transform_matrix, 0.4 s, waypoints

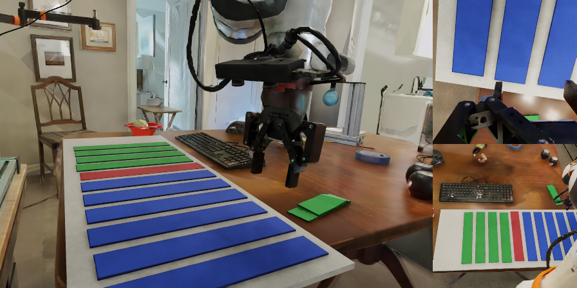R 495 -297 97, -9 -2 -100, -18 98 -1, 71. Camera 199 -654 249, 46 86 -22, 89 -46 5
matrix: -0.979 -0.184 -0.087 0.495 -0.182 0.983 -0.022 -0.297 0.089 -0.005 -0.996 0.097; gripper: 0.071

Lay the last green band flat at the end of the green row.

matrix: -0.976 -0.205 -0.073 0.590 -0.205 0.979 -0.006 -0.272 0.073 0.009 -0.997 0.061
